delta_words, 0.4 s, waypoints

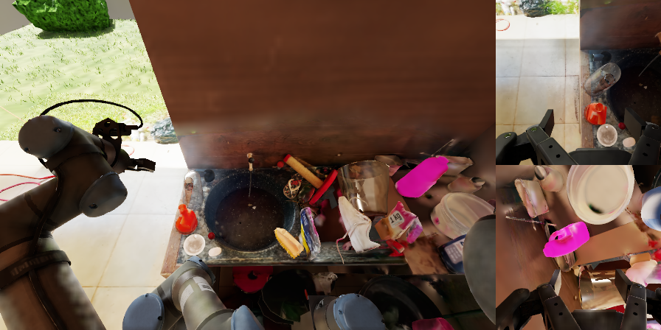R 829 515 368, 0 86 51, -44 46 -78, 70. L -360 491 411, -2 87 48, 100 2 0, 88. Camera 911, -1 75 66, 100 1 0

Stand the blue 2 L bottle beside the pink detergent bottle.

R right 12 down 40 near 109 tipnear 28 ccw 19 tipright 6
